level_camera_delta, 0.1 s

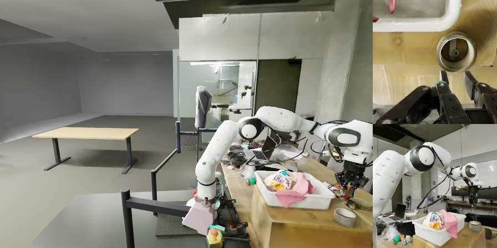R 771 490 755, -5 100 -5, 99 4 -9, 23. Camera 913, 0 20 98, 100 0 0

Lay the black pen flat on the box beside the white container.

R444483501499518503501
